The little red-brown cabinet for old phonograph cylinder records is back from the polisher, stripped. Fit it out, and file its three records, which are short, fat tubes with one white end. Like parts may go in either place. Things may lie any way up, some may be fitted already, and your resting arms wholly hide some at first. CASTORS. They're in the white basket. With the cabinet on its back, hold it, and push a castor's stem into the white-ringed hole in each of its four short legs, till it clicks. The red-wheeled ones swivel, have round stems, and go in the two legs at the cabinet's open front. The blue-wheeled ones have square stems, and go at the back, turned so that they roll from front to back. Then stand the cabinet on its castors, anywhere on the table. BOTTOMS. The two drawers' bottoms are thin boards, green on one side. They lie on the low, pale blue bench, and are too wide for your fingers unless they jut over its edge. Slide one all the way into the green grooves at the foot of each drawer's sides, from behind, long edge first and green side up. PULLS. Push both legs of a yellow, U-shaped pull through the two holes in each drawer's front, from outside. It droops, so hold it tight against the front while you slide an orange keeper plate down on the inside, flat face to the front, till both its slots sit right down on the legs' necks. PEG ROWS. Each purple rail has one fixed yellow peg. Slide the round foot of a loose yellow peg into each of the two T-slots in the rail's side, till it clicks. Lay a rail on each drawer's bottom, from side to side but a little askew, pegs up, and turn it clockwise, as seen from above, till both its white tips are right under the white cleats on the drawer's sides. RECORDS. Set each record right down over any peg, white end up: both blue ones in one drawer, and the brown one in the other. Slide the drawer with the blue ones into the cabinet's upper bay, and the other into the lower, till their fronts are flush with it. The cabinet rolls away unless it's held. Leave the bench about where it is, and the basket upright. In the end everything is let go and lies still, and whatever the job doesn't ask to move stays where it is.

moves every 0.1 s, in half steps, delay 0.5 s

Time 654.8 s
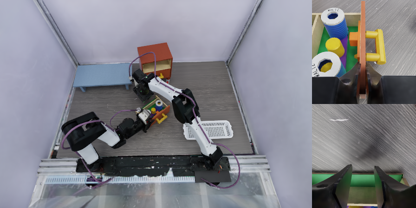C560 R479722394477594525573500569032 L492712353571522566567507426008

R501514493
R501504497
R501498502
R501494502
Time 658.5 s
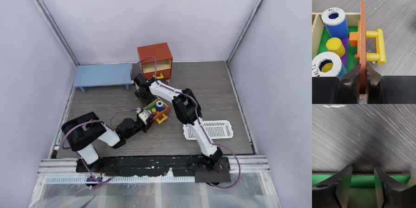C560 R482726390479595525573499568032 L493712353572522565566506425008

R498492501497500497500 L497500503
R499488503494500496500 L497500503
R501484502493500494500 L497500503
R494476507 L497500503
R483468521 L497500503
R483462521504500505500 L497500503
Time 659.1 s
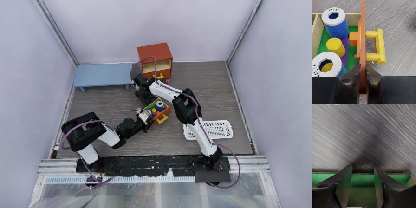C560 R482726390480595524573499568032 L493712353573522565566506425008

R481458522504500505500 L497500503
R473450532509500509500 L497500503
R463448543515500513500 L497500503
R461462540516498517500 L497500503
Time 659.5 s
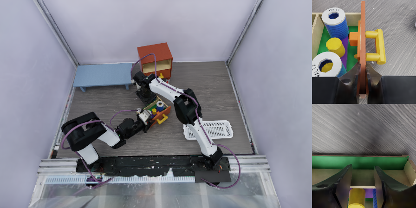C560 R485720387485597518573499568032 L493712352573522565565506425008

R465476534516498517500 L497500503
R475494518516496515500 L497500503
R483492510518496516500 L497500503
R482478508525496522500
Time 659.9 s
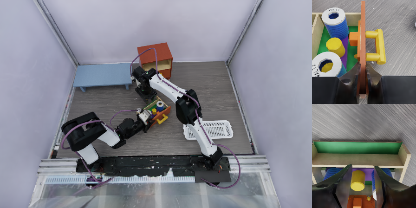C560 R486710386486598517573499568032 L493712352573522565565506425008

R472460519533496529500
R471456524534496531500
R473462523532496527500
R480474518529496524500
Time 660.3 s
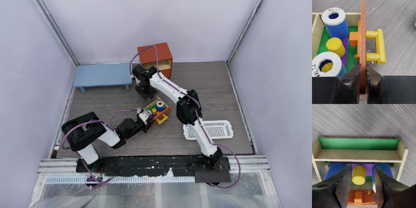C560 R487709385486598516573499568032 L493712353573522565566506425008

R482480513525496522500
R473480523525496522500
R469476529525496522500
R467478533526496523500
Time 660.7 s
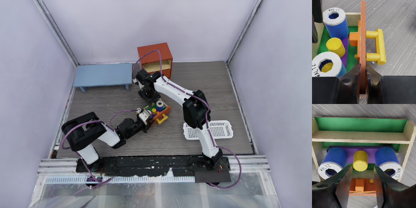C560 R491707377485597517572499569032 L493712353572522566566506425008

R468482532524496520500
R467484535522496521500
R462486541522496521500
R461496544522498519500
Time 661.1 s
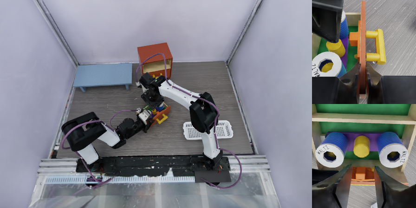C560 R495707372483597518571499570032 L493712353572522566566506425008

R461500544522498519500
R458496548522498519500
R459496545521498517500
R459492545519498518500
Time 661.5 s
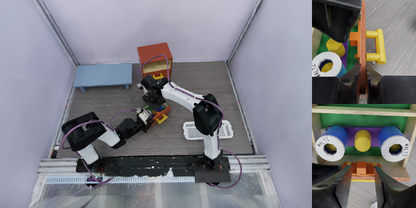C560 R497706369482596519571499571032 L493712353572522566566506425008

R461494544519498518500
R463494543518498516500
R461492544519498518500
R460488547519498518500
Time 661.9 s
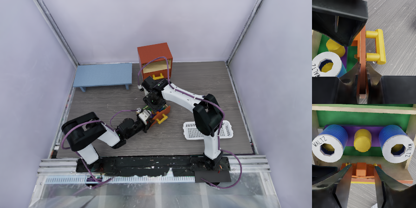C560 R498709368482596519571499571032 L493712353572522566566506425008

R460488547519498518500
R460488547519498518500
R460488547519498518500
R461488544518498516500
